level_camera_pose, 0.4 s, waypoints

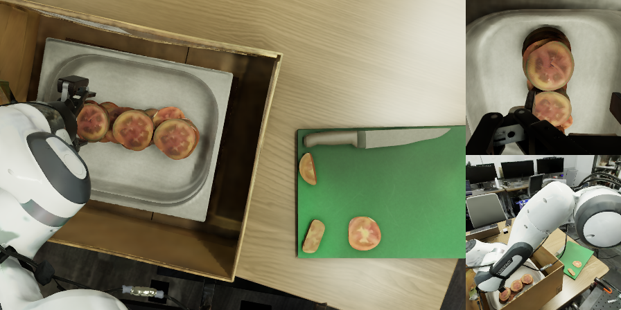R -317 1115 -74, 13 99 5, 20 -8 98, 76. Camera 1256, -6 99 -12, 100 6 0
R421779232513599505520492598076

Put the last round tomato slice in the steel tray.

R447742216510599501538495592068
